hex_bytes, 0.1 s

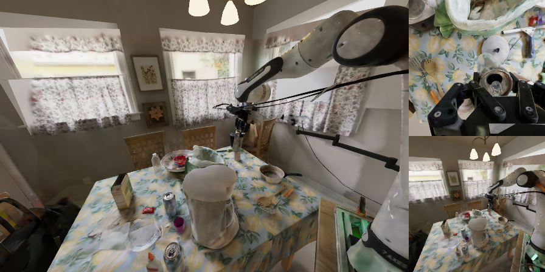R 211 312 798, -16 99 4, -24 -8 97, 58. Camera 663, -2 36 93, 100 7 0

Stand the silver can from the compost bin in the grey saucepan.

7767EA8228107DB80158C
